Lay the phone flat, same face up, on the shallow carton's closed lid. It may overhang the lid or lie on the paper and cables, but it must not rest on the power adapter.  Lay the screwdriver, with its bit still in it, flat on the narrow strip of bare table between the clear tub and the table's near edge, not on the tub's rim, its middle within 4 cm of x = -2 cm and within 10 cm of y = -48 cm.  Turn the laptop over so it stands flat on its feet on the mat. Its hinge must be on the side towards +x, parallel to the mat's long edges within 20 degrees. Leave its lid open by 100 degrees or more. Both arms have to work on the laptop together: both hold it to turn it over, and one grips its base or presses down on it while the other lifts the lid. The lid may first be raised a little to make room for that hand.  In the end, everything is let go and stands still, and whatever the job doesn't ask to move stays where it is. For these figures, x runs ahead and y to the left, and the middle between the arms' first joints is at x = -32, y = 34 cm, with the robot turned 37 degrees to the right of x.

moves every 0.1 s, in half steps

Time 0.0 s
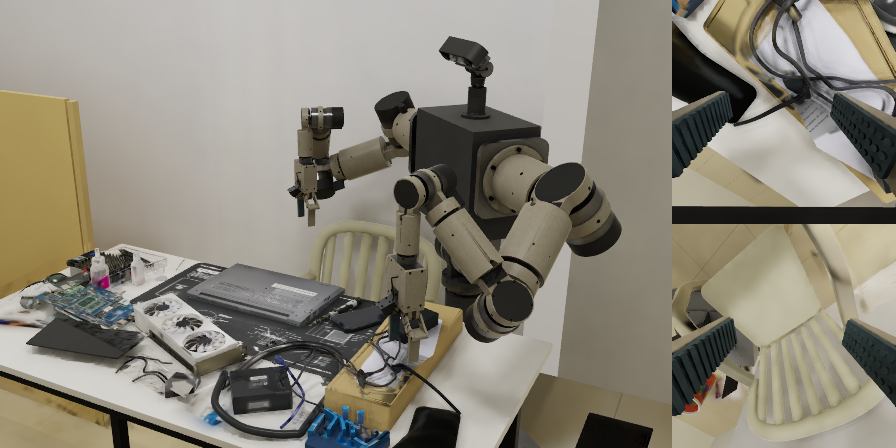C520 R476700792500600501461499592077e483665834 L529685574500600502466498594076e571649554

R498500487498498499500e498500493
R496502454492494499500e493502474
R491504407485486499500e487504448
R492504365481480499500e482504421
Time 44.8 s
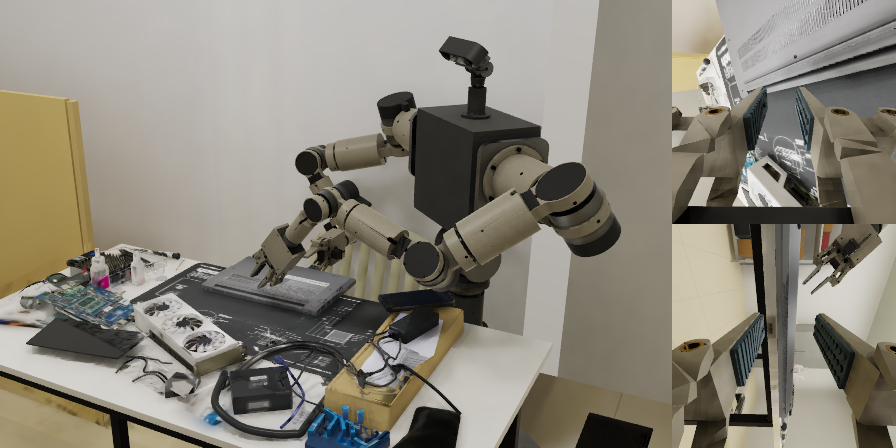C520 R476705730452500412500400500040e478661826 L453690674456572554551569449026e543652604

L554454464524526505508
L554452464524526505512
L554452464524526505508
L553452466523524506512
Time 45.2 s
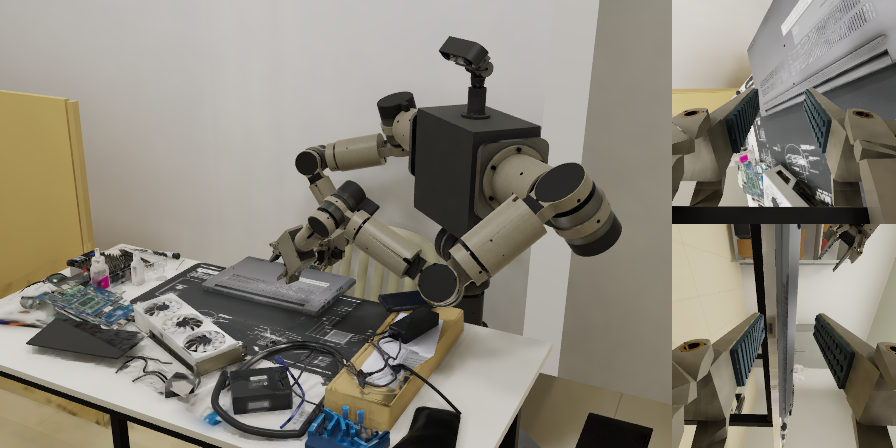C520 R476705730452500412500400500040e478661826 L465680667467559574539580454040e548656590

L553452466524524505508
L553452466524526505512e515494459
L553450466524526505508
L554452464524526505512
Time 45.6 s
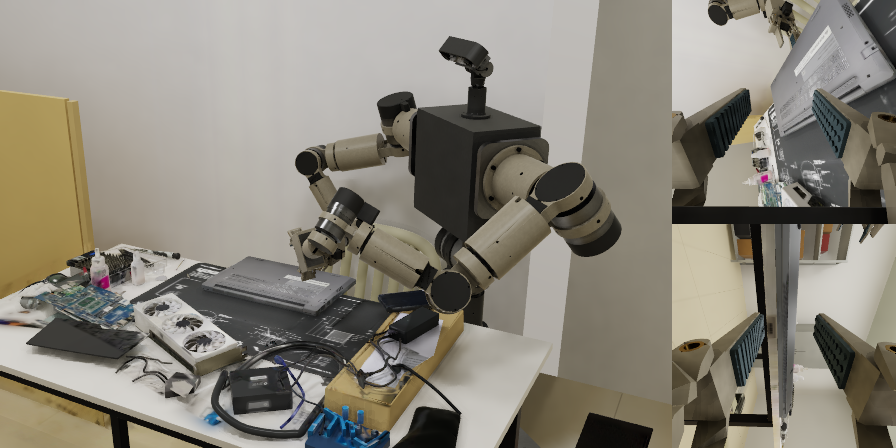C520 R476705730452500412500400500040e478661826 L477669660482542589527589463053e551656582

L553450466523526506509
L553450466524526505513
L553450466524526505508
L528472482514514503505
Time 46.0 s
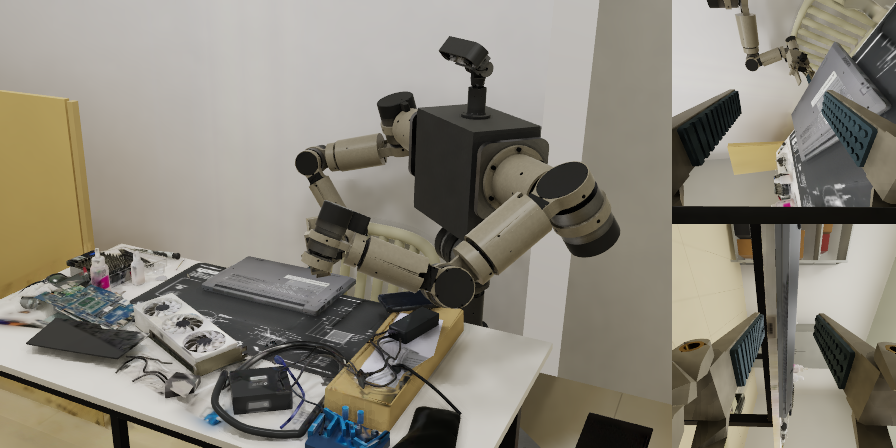C520 R476705730452500412500400500040e478661826 L488659653499527596518595474066e551652580

L504494495
hold
hold
hold
R493500495 L505500498
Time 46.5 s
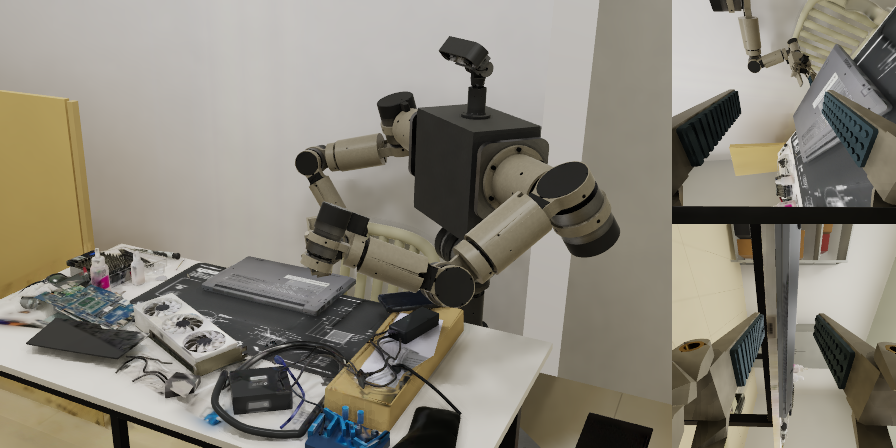C520 R476706730452500412500400500040e478661826 L489659653499526597517595475066e551652580

R487500489 L510500495
R486500480e505500517 L513500494
R487500476500498500500e509504522 L514502492
R486500480 L512502491
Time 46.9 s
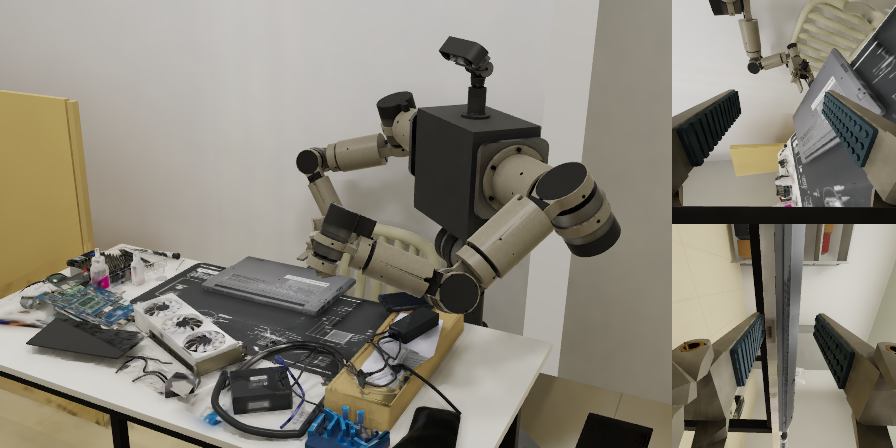C520 R474706726453500412500400500040e478661827 L491659651499526597517595475066e553654578

R487500478 L511500493
R490500475500498500500e505504508 L510500495
R490500475e511508517 L508500495
R486498480 L507500494
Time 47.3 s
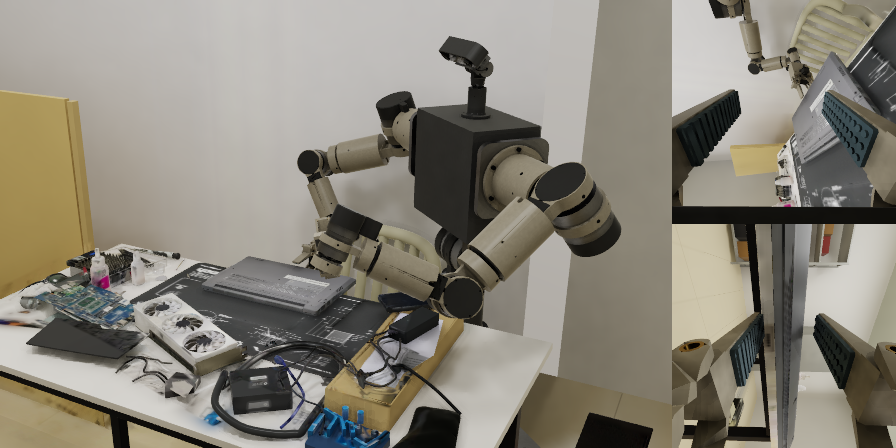C520 R471706721454500411500400500040e479662828 L493659650499526597517595475066e554656577

R487500476500498500500 L506500496
R489500477 L506502496
R489498479e513512516 L506502496
R490498481e519518524 L505500498
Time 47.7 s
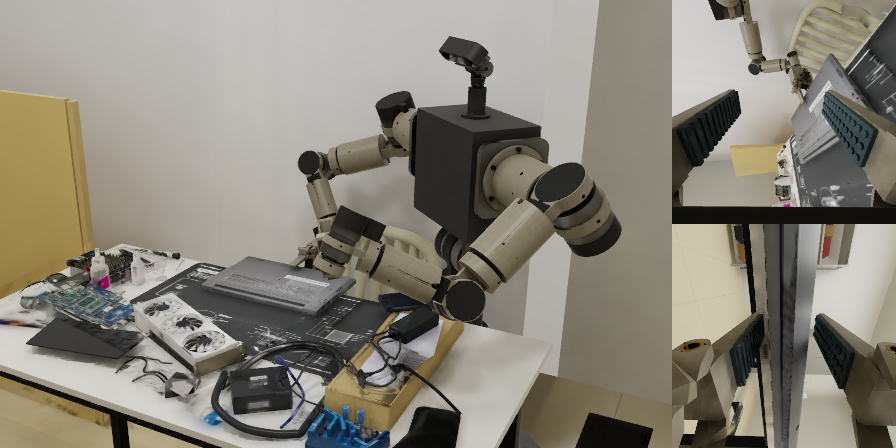C520 R469706716455500411500400500040e480663827 L494659649499526597517595475066e555657576

R490500486 L505500498
R496500492500498500460 L505500498
R499500497500498500460 L505500498e502510505
R498492499500500500471e518512528 L505500498e502510507
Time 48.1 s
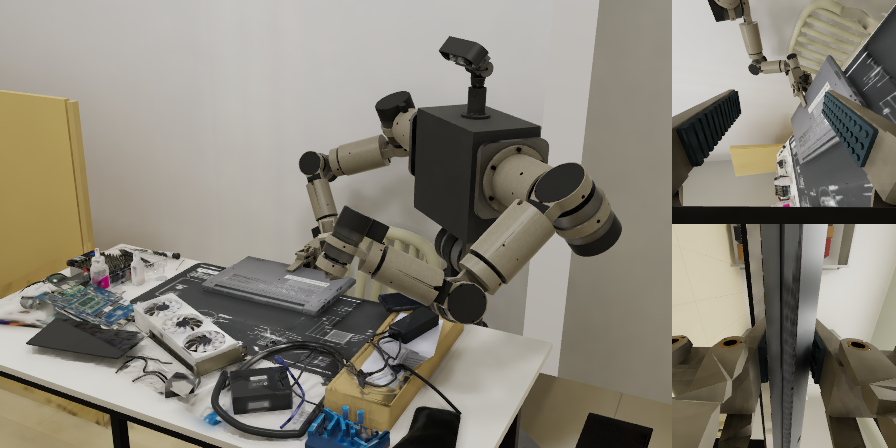C520 R468706714455500411500400500020e481664828 L495659649499526597517595475066e556658576

R501482498500500500481e521512535 L503500497
R503474499498500499480 L503500497
R506470496496498499480 L503500499
R503478497 L503500499
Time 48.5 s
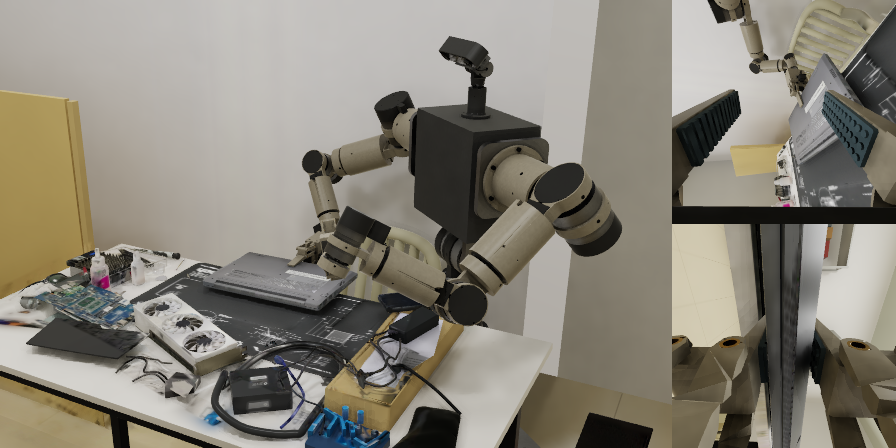C520 R469702714456500410499400500020e483664833 L496659648499526597517595475066e556659576

R504478495497496501490e513506522
R509474493496494501490e516508525 L503500499
R507470494496496499490 L503500499
R507480494 L503502499
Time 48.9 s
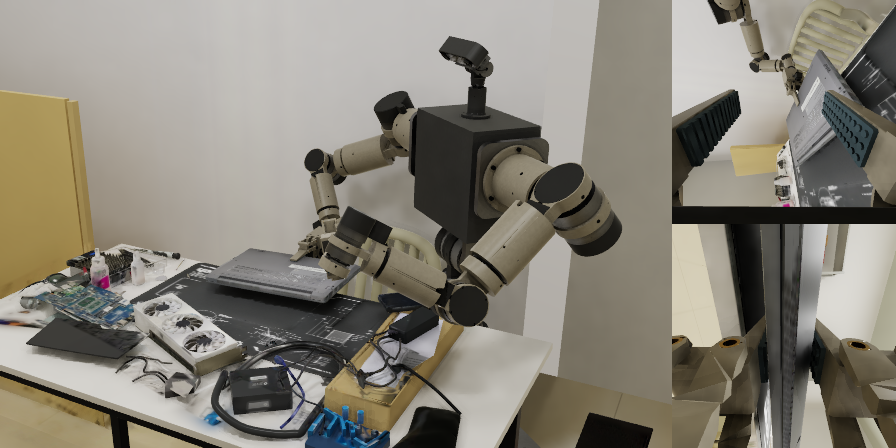C520 R471698712459499409498400502020e484665836 L496659648499526597517595475066e557659575

R507480492496496501490
R512478490494494500490e509506510 L503500499
R515476488494492498490e512508513
R512476490494494498490 L503500499
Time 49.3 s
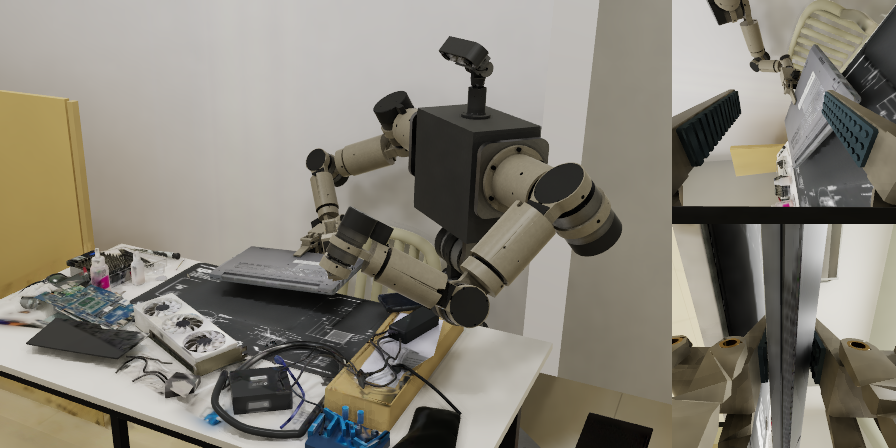C520 R473694710463497407497400505020e486665838 L497659648499526597517595475066e557659575

R513478488494492500490
R518478485494490498490
R518478485494492498490e506506502
R517478487494492500490e509510503
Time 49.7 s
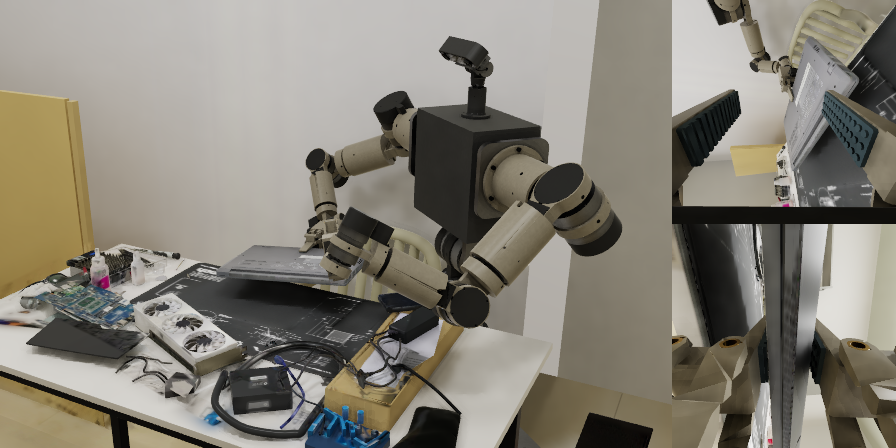C520 R477689707470493405495400508020e485665837 L497659648499526597517595475066e557659575

R512484491494494498490
R512484490494494498490
R516480485494492500490
R518478485494490500490
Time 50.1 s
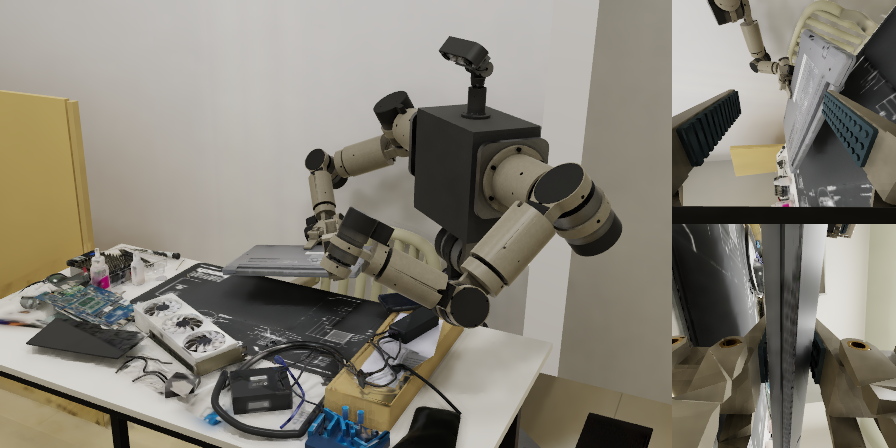C520 R480686705475490404493401512020e485665836 L497659648499526597517595475066e557659575

R518480485494490498490e504506499
R515482488496494499490e509512503
R512480490494494498490
R517480487494492498490
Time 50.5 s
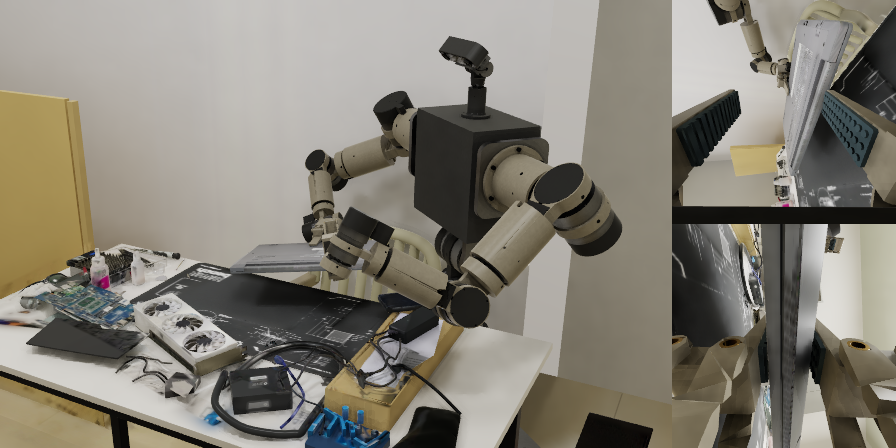C520 R484683702481487403491401515020e485666835 L497659648499526597517595475066e557659575

R518480485494492500490
R518480485492490497490
R515482488494492498490e503508497
R515482488496492501490e507512498
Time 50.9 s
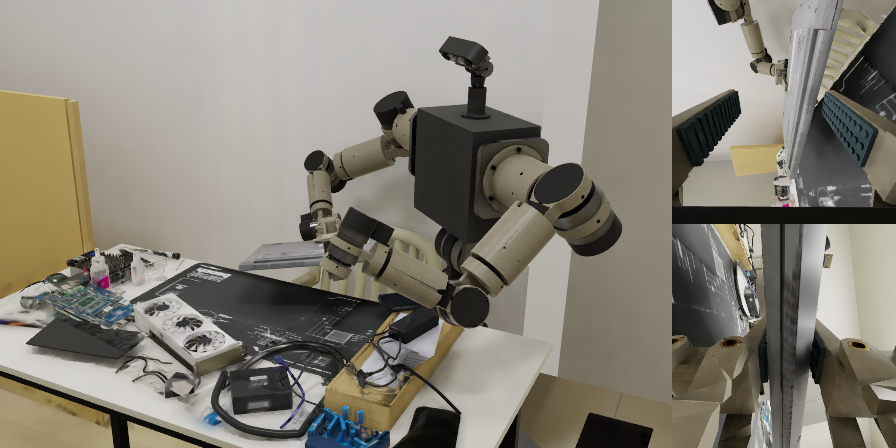C520 R488680699487484402489402518020e484666833 L497659648499526597517595475066e557659575

R513480488494492498490
R513482488494494498490
R512484490494494498490
R512486491496494499490
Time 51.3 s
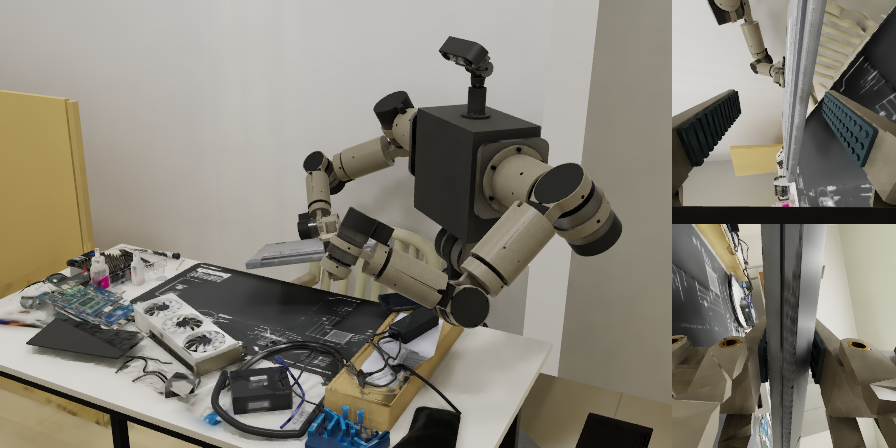C520 R491677697492481402486403520020e484666831 L497659648499526597517595475066e557659575

R512486491496494501490e505508498
R508488495e508512501
R506488496496498499490
R508490495496496499490
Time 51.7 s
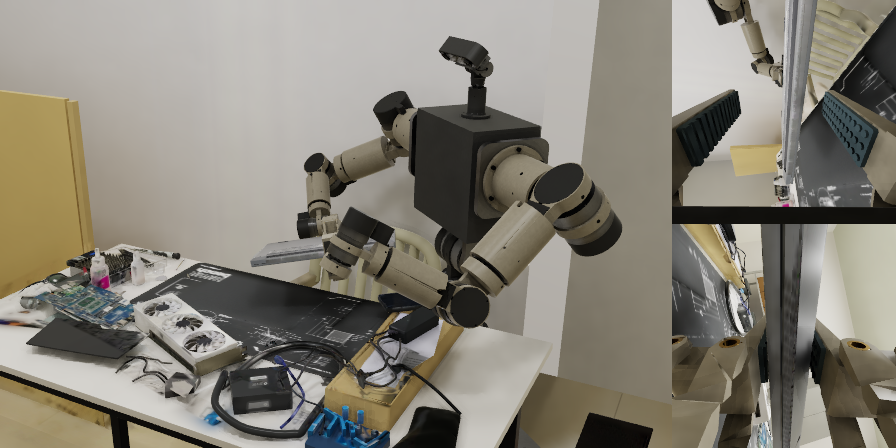C520 R493675695495479402485403522020e484667830 L497659648499526597517595475066e557659575

R507490494
R507490494498496499490
R506490496
R506490496496498499490e509512503
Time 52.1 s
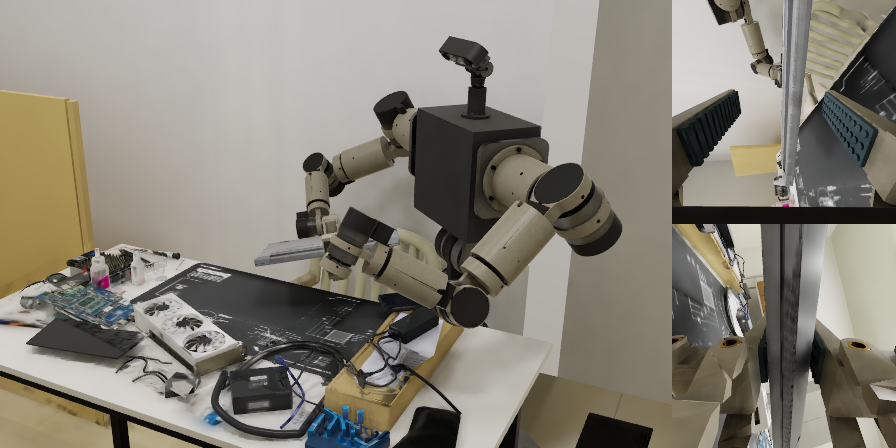C520 R494674694497478403484404522020e484667829 L497659648499526597517595475066e557659575

R506490496e512516502
R503492497498498499490
R503494497
R503492497497498501490
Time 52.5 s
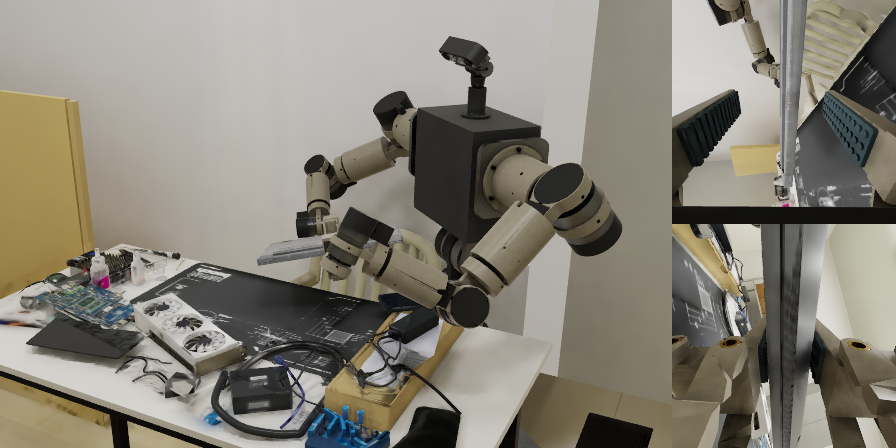C520 R495673693498477403483404523020e485668829 L497659648499526597517595475066e557659575

R503492499
R503494499498498499490e508510503
R503494497e509510503
R501492498
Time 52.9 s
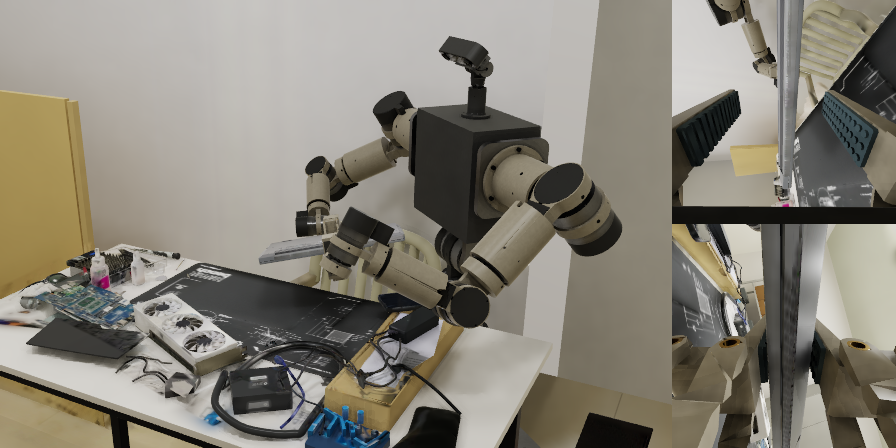C520 R495673693499476403483404523020e485669829 L497659648499526597517595475066e557659575

R503494499498498499490
R503492497
R503492497
R503492499498498499490
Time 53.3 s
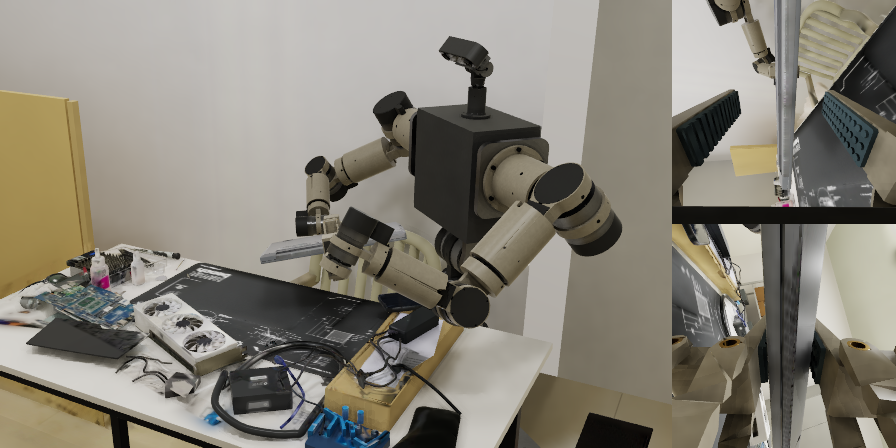C520 R496672692500476403483404524020e485669829 L497659648499526597517595475066e557659575

R503494499
R503494499497498501490e508510501
R503494499e508510501
R500494500
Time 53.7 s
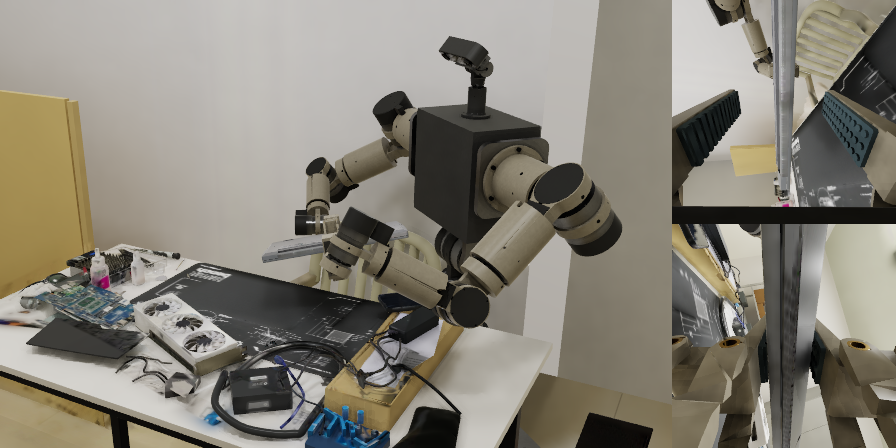C520 R497671692501475403483405524020e486670829 L497659648499526597517595475066e557660575

hold
hold
L498502510
L499506521
L501508526500500500495
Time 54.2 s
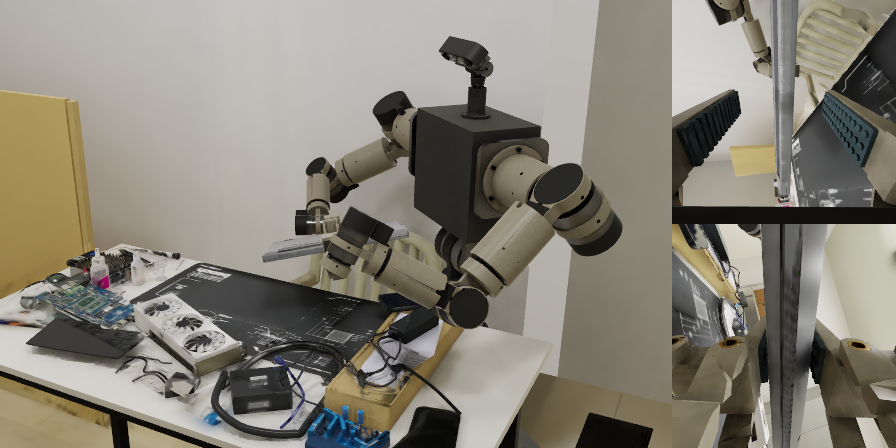C520 R497671692501475403483405524020e486670829 L497660650499526597517595475066e557661576

L502508524500500500495
L500506523500500500493
L499506525500500500495
L501506526500500500488
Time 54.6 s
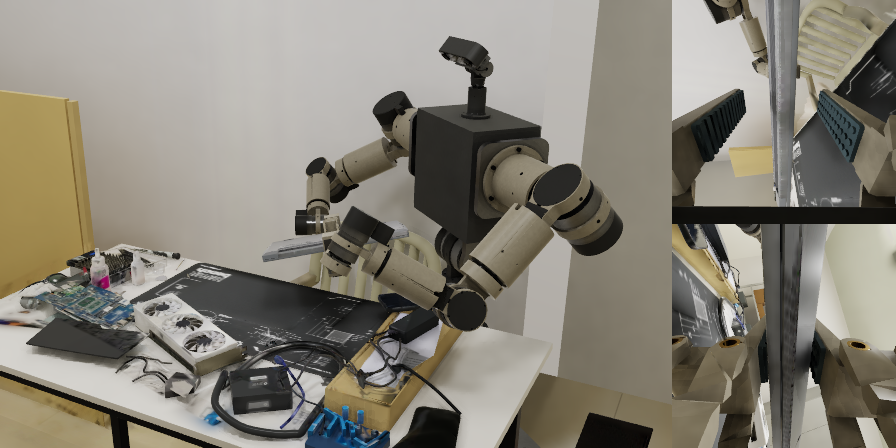C520 R497671692501475403483405525020e486670829 L497661656499526597517595475058e557663579

L501508526500500500490
Re508510503 L500508523500500500484
Re509510503 L500506523500500500489
L501504515500500500460
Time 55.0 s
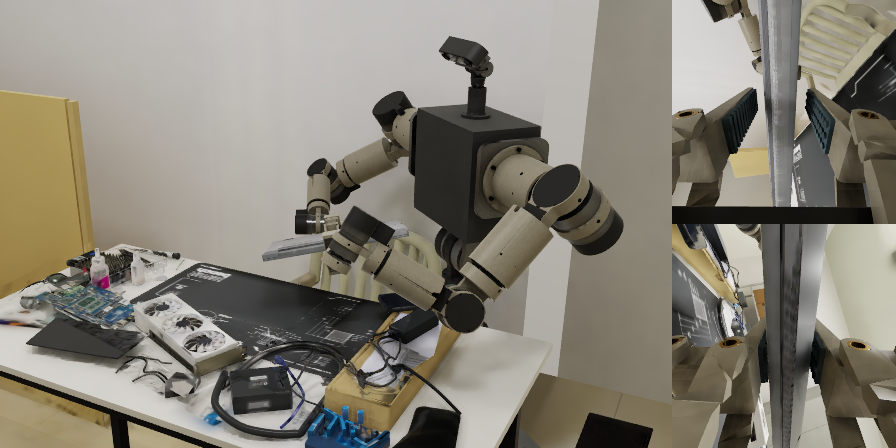C520 R497671692501475403483405525020e487671829 L497662661499526597517595475035e557665581

L501502504500500500460
L500500500500500500471
L500500500500500500478
L500500500500500500478
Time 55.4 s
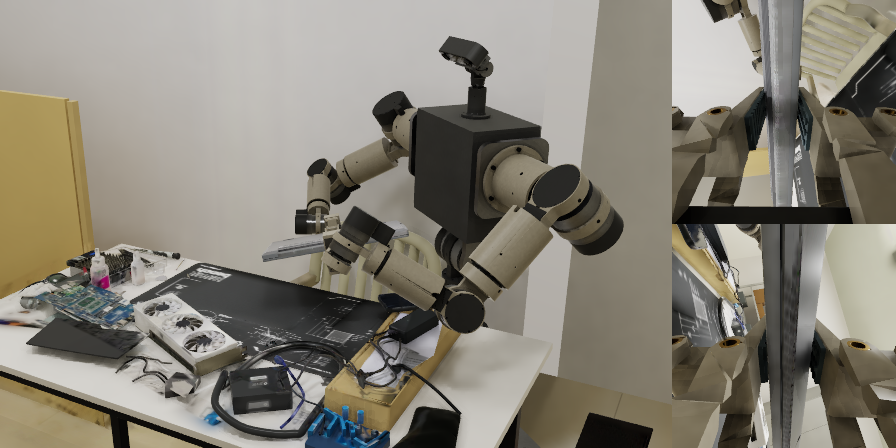C520 R497671692501475403483405525020e487671829 L497662661499526597517595475024e557665581

L500500500500500500478
R498496499500496483490 L500494500499496485490
R498490499499492468490 L500490500499492468490
R500488500500490466490 L500488500500492466490
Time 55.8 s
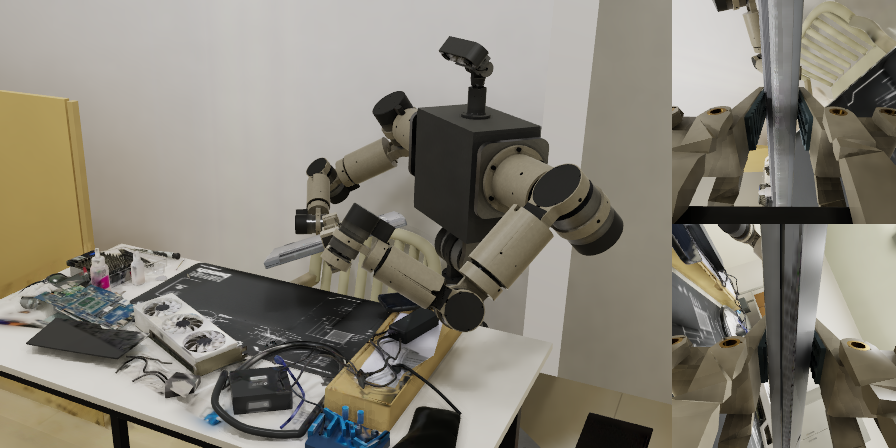C520 R497670692501474403470408524020e486670829 L497661661499526596530592475024e556664580

R500488500502490467490 L500488500500492466490
R500488500500490464490 L500488500500490466490
R500488500500492464490 L500488500500490466490
R500488500500492466490 L502488501502490467490
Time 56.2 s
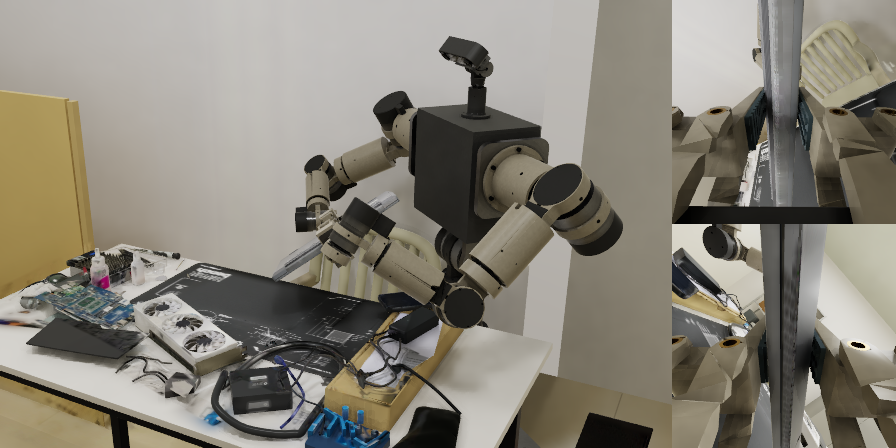C520 R497667692501474403445419521020e485668829 L497659661499527596555581479024e556662579

R500488500500490464490 L500488500502490465490
R500488500502490465490 L500488500500492464490
R500488500500490466490 L500488500500492466490
R500488500500490466490e502502505 L502488501500490466490
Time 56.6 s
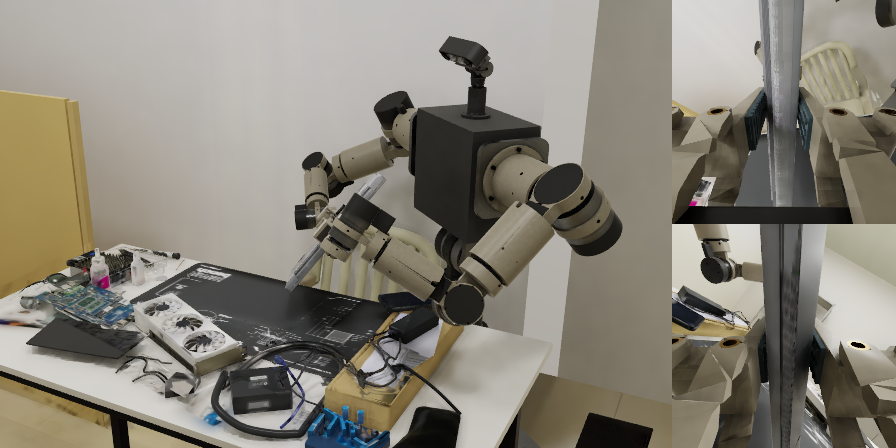C520 R497665692501474403424437516020e483666829 L497656661499526597576562484024e556660577

R500488500502490465490e505504508 L502488501500490466490
R499488502500492466490 L500488500500492466490
R500488500500492466490 L500488500500492466490
R498488499500490464490 L500488500500490466490
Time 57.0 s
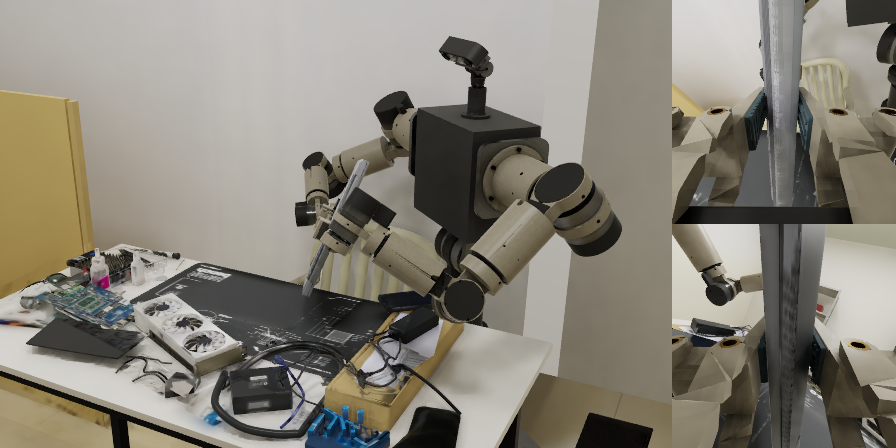C520 R497662692501474403407463509020e483666829 L497653661499527596593537491024e555657575

R498488499500490464490 L500488500500490466490
R500494500500490466490 L502492501502492467490
R500500500500490466490e505506504 L502498501502492467490
R500502500502492465490e507510505 L500500500500490466490
